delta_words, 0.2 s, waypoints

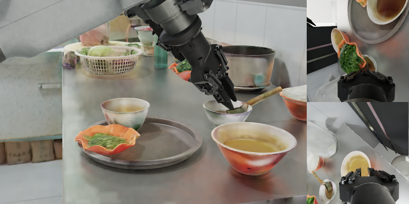R 153 220 701, 56 79 26, -37 51 -77, 23. L 93 227 1121, 52 70 -48, -31 68 66, 3. Camera 413, 0 30 95, 100 -1 0

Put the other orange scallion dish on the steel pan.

R right 0 open 1 L left 11 down 31 near 16 cw 3 close 3
